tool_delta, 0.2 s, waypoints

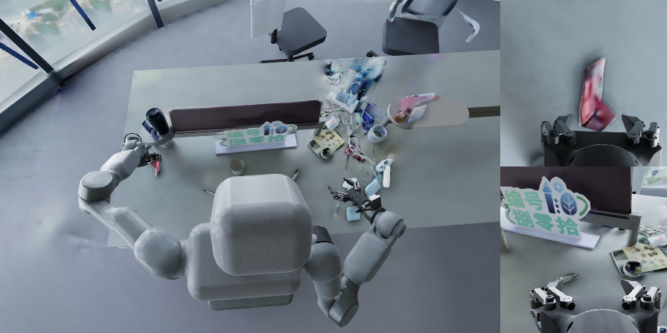R 403 1076 355, -37 58 73, 89 1 45, 89. L -569 1264 545, -5 98 17, -96 0 -27, 78. Camera 1292, -1 93 38, 100 1 0

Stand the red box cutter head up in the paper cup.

L502501506499501500499
